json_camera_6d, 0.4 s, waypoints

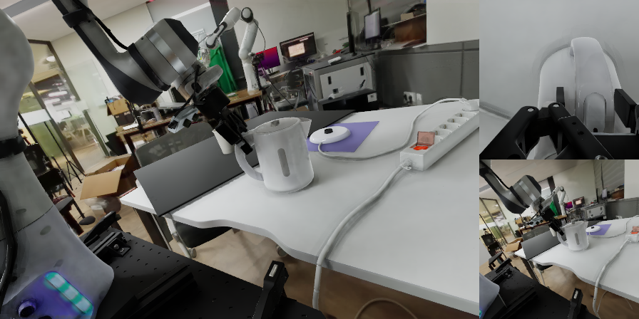R 25 -36 606, 65 74 20, 18 -40 90, 55. Camera 307, -29 -89 -34
{"arm": {"position": [0.025, -0.036, 0.606], "rotation": [-0.740, 0.548, 0.390, 0.181, -0.397, 0.900], "gripper": 0.055}}

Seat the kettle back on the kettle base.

{"arm": {"position": [0.024, -0.036, 0.605], "rotation": [-0.742, 0.544, 0.392, 0.181, -0.401, 0.898], "gripper": 0.015}}
